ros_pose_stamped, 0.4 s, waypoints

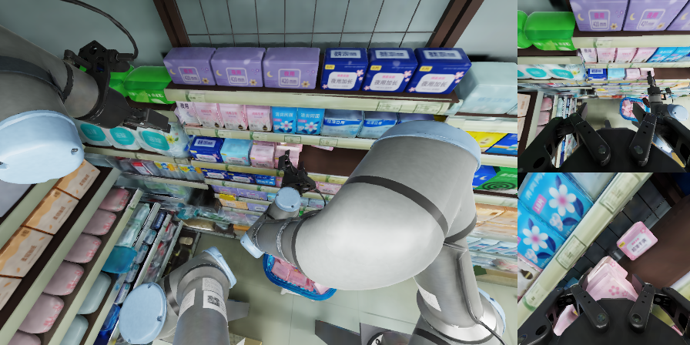R 609 19 68, 100 0 0, 0 -69 -73, 87. L 375 360 427, 47 -1 -88, -1 -100 0, 88. Camera 73 -4 764, 52 19 -83, 20 -98 -10
right_pose: {position: {x: 0.6090, y: 0.0190, z: 0.0681}, orientation: {x: -0.648, y: 0.282, z: -0.650, w: 0.279}}
right_gripper: {position: 0.0869}
left_pose: {position: {x: 0.3754, y: 0.3595, z: 0.4268}, orientation: {x: 0.970, y: -0.002, z: 0.244, w: 0.002}}
left_gripper: {position: 0.0876}

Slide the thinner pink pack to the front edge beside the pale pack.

right_pose: {position: {x: 0.6273, y: -0.0767, z: 0.0689}, orientation: {x: -0.635, y: 0.315, z: -0.662, w: 0.244}}
right_gripper: {position: 0.0872}
